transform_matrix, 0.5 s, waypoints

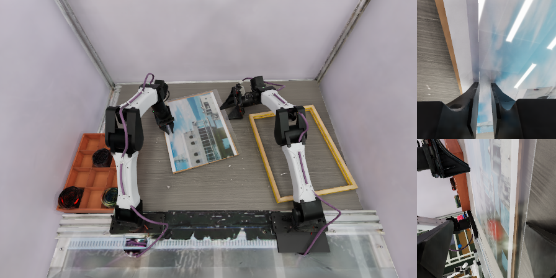R 501 -50 47, 1 94 -33, 2 -33 -94, 84. L 417 219 22, 4 -8 -100, 30 -95 9, 16. Camera -115 14 859, 50 2 -87, 0 -100 -2
right matrix: 1.000 0.022 0.006 0.501 0.002 -0.332 0.943 -0.050 0.023 -0.943 -0.332 0.047; gripper: 0.084
left matrix: 0.952 0.303 0.036 0.417 0.305 -0.949 -0.080 0.219 0.010 0.087 -0.996 0.022; gripper: 0.016

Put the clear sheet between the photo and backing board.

right matrix: 1.000 0.020 0.014 0.501 -0.006 -0.354 0.935 -0.051 0.024 -0.935 -0.354 0.044; gripper: 0.085
left matrix: 0.955 0.297 0.003 0.419 0.296 -0.951 -0.084 0.198 -0.022 0.081 -0.996 0.018; gripper: 0.015
